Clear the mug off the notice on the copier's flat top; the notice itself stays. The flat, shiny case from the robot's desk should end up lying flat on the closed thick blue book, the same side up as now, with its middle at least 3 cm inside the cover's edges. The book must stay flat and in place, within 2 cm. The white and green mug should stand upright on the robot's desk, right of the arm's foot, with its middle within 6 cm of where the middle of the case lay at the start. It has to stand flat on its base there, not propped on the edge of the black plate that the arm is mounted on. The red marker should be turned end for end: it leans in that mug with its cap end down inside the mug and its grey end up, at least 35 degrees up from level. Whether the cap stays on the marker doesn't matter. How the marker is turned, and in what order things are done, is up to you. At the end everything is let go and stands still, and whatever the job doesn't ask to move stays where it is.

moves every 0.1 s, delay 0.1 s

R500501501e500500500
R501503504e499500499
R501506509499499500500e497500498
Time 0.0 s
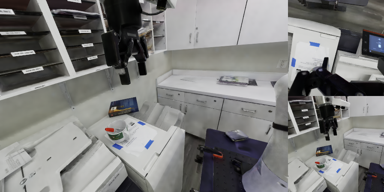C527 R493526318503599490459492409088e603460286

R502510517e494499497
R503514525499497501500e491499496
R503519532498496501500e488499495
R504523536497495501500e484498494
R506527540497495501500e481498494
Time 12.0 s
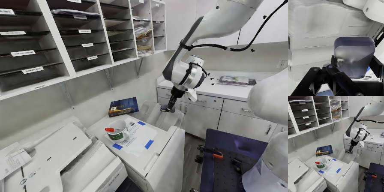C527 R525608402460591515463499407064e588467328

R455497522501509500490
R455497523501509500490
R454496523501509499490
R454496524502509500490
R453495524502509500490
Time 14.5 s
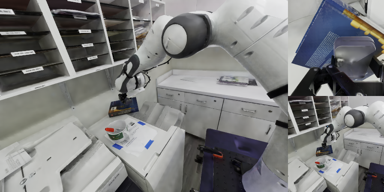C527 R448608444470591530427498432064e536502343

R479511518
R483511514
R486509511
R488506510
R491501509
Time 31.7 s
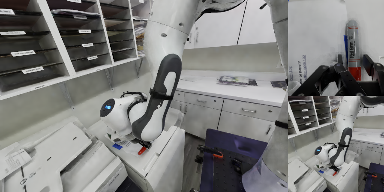C527 R488627350527592528572500431043e546476321

R503498499
R503499498
R502499498
R501500498
hold
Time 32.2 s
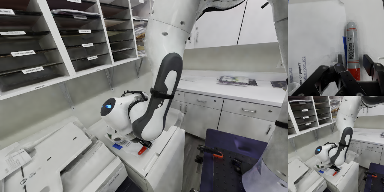C527 R488626350527592528572500430043e547476321

hold
hold
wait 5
R501498501496500503500
R501497501492500507500
R501495502488499512500
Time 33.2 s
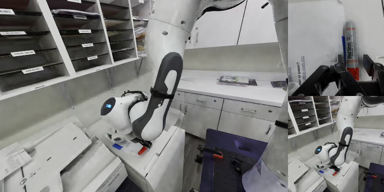C527 R488626349527593526571499430043e548475321

R501494504485499516500
R502493503484499518500
R503493503484499519500
R502494501484498519500
R502495500484498519500
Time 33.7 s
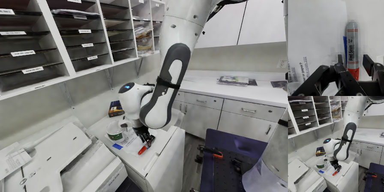C527 R489625351509599506571498430043e556472325

R501496501484498519500
R501498502484499519500
R500500503484499519500
R498504503484499519500
R495509501488499516500
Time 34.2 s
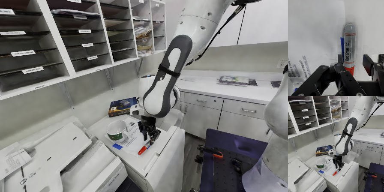C527 R491623351488598484572497430043e568472332

R492512500491499513500
R489513498493500510500
R488511496495500508500
R488508498497500506500
R489505500498500505500
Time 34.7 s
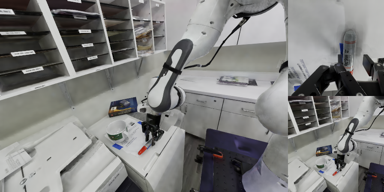C527 R492626351477594474572498431043e575476342

R489503501499500504500
R490502502500500503500
R491502503500500503460
R491502503500500503460
R492502502500500502461
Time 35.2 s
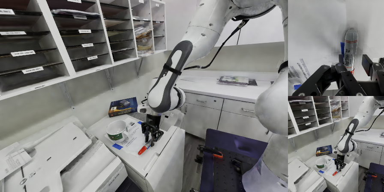C527 R491626351476593473572499431035e576478344

R494502501500500502470
R497502500500500501479
R499502500500500500480
R499502499500500500480
R499502499500500500480
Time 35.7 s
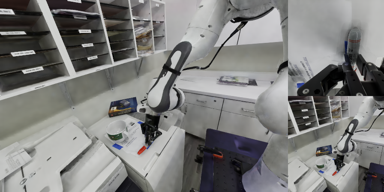C527 R489626352474593473572500431020e576478345

R499502499
R499502499
R499502499
R499502499
R499502499
R499502499
R499502499
R499502499
R499502499
R499502499
R499502499
R499502499
R499490499
R499478499
R498456501504500496490
R502439504508499491490
R505426507513499485490
R507421509517499479490
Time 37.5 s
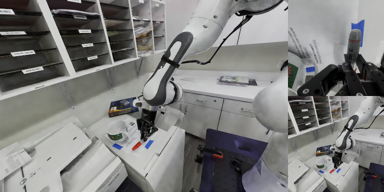C527 R483615351471592473572502430020e578474339

R505431514520500476490
R502443520521502475490
R496459526520503477490
R489470530518504479490
R482482533515504482490
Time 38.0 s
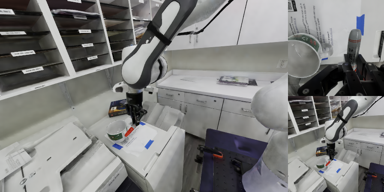C527 R477591356491599494574503433020e572463315

R476490534512504484490
R472497535510505486490
R469500535509505486490
R467501536510505487490
R464500537511504486490
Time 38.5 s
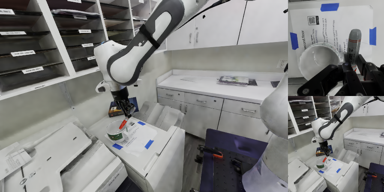C527 R467587366507599510575501433020e566470328

R464507533512504487490
R464513530513504487490
R472525520512505489490
R478533512511505490490
R486534507510505492490
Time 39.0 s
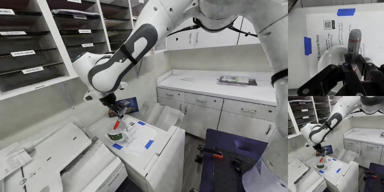C527 R455594373520596520575499434020e551484338

R490529506509504494490
R494520507509504495490
R496512509508504497490
R497506510508504497490
R497502511508503498490
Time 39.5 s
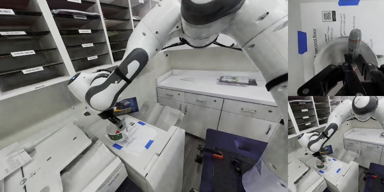C527 R451609370525594523574497433020e542493341

R497500511508503498490
R498497511507503498490
R498497509506503499490
R498498507506503499490
R497500506506503499490
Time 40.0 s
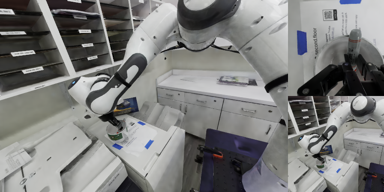C527 R451611371526593524574497433020e540495341

R497503505506503499490
R497503505506503499490
R497502505505503499490
R498502505505503499515
R498502505505503499515
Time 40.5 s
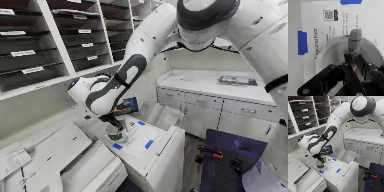C527 R451612371526593525574497433020e540496341

R498502505505503499515
R497499507505503499508
R497494509505503500500
R499491508504502500500
R501491506503501499500
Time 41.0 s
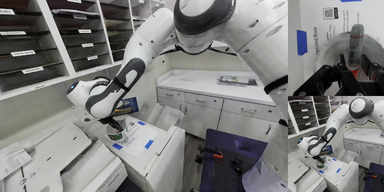C527 R449614371527592527573499431035e538498341

R503494503
R503496501
R503498500
R502498500
R502498500
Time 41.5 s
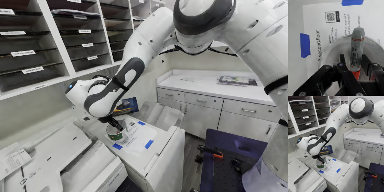C527 R449613373528592528572500430035e538498341

R502498500
R502498499
R502499499
R502500499
R502500499
R502501499
hold
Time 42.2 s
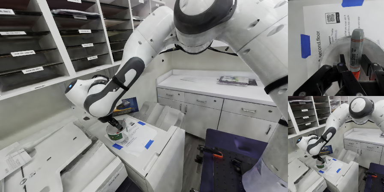C527 R450612373528592529572500431035e538497340

hold
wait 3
R496491497498497501500
R493482494497495502500
R488468489494489503500
R485457483491485504500
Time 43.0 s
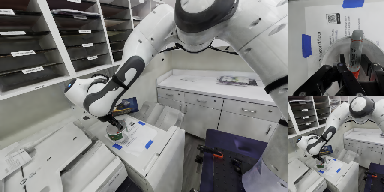C527 R449610372527592530574500433035e538496340

R484460485488481504507
R484468489487479505507
R485483494486478505505
R484495497485477506500
R483502498485477506500
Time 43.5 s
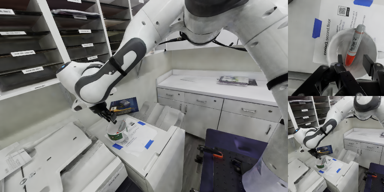C527 R443596369518595525587496452042e543490339

R481504498484477506500
R478504497484477506500
R475504496483476507500
R473506497483477508500
R471508499483477508500
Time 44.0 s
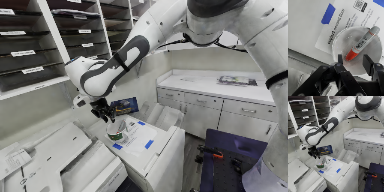C527 R439596369509599515598494479042e546492343

R474520499485482507500
R477528499487486506500
R480529498489491506500
R482527498492495505500
R484522500494497505500
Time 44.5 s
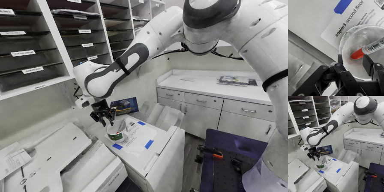C527 R436603368504600504600496499042e546498349

R486519502496498504500
R487516504497498504500
R487513505498499504500
R487512505498499504500
R487512505499499503500
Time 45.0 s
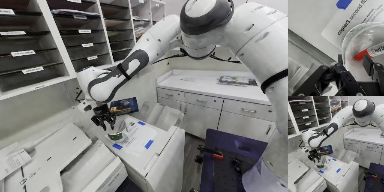C527 R435609368503600501600497500042e545502351

R487513505499499503500
R487513505499499503500
R486511504499499504500
R486508504499499504500
R486505504499499503500
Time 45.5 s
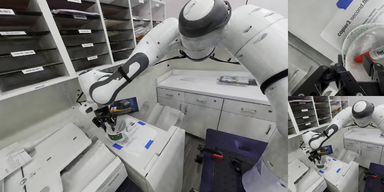C527 R435612368503600501600497500042e544503351

R487504504499499503500
R487504504499499503460
R489504504499499503460
R492504502499499502461
R495502501499499501470
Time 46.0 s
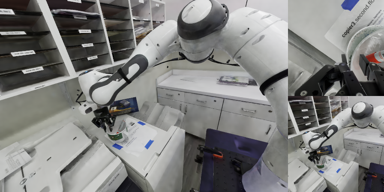C527 R433613369501600500600499501025e544505352

R498500500500500500480
R499498500500500500489
R501498499500500500493
R501499499500500500493
R501499499500500500493
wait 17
R502499501
R502499501
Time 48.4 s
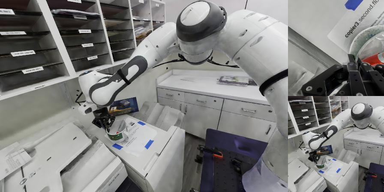C527 R431613368500600500600500502006e544505352

R501499501
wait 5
R501488501
R501477501
R510464502500504500494
R519454503500507499494
R534460504500512498494
R545469505500516497494
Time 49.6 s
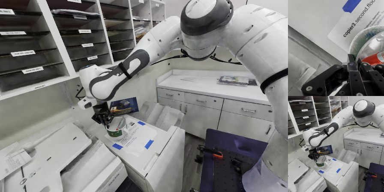C527 R433606370498600499600502498006e547501352

R553482505500518497494
R554490504500519498494
R552493503500520499494
R551493503500520500494
R549492503501520500494
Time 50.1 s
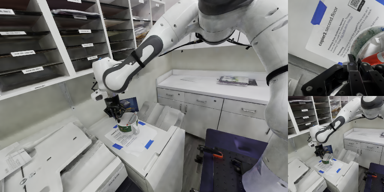C527 R451602374500600499597499476006e559490350

R548491504501520500494
R548490504502520500494
R547489504502520500494
R547489505502520500494
R547489505502520500494
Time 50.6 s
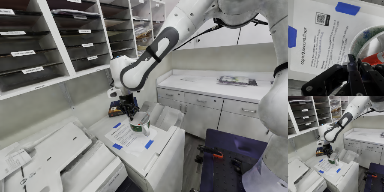C527 R470603377500600498588499453006e570480345

R546489506502520500494
R545489507502519500494
R545489507502519500494
R544489508502520500494
R544490508503520500494
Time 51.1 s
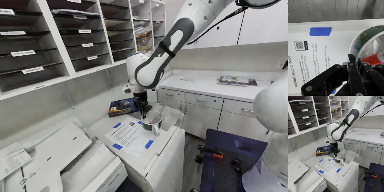C527 R489603379500600497575498434006e577472336

R543490509503520500494
R543490509503519500494
R543489510503519500494
R542489510503519500494
R543490511504518499494
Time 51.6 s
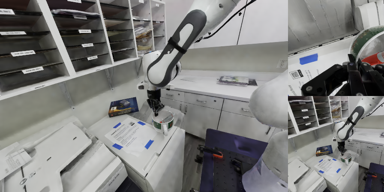C527 R507603382499600496555497416006e581466325

R543490512504517499494
R542490513504516499494
R542490514504516499494
R541490514504516499494
R541490515504516499494
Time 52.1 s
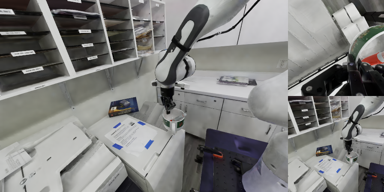C527 R525603384499600497532497405006e577462312

R541490516503516499494
R541490516503516500494
R541491516502516501494
R540491515502516501494
R540492513502516501494
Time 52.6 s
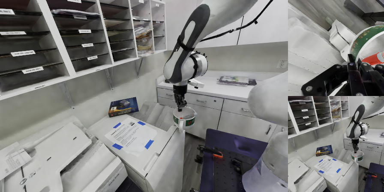C527 R544603387501600498509498400006e573461304

R539492511502515501494
R539493510502515501494
R540493508502514501494
R540493506502514501494
R540494504502513501494
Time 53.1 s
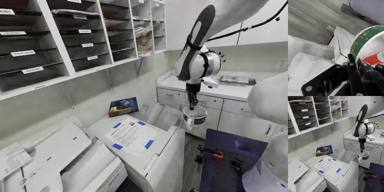C527 R562603388501600498486498401006e573461301

R540494502502513501494
R540494500502512501494
R540494498502511501494
R539494496502510501494
R539495494502509501494
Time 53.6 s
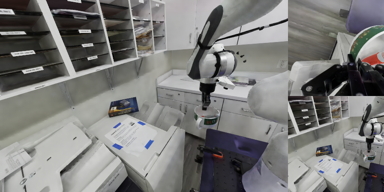C527 R580604385501600499467499405006e572460298

R538495492502509501494
R538496491502508501494
R538496489502507501494
R538496488502506501494
R537497486502506501494
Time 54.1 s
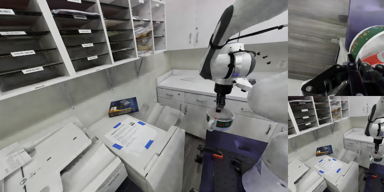C527 R596605378500600499455499411006e571460296

R537497485502505501494
R536497485502505501494
R537497484502504501494
R536500485502504501494
R536504485502504501494
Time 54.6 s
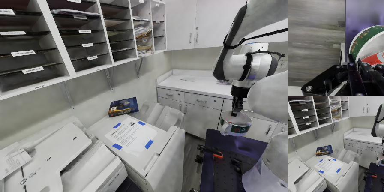C527 R611607369500600499447499415006e572460295

R528514490501503501494
R521520496
R512521503501500501494
R505523508
R501522511501498502494
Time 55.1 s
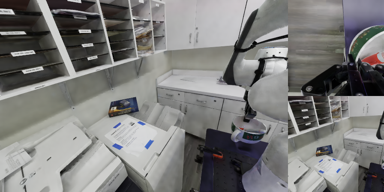C527 R621612361502600500442501419006e576460299

R498520513500498502494
R497515513500498502494
R497512514
R498510515
R498510516
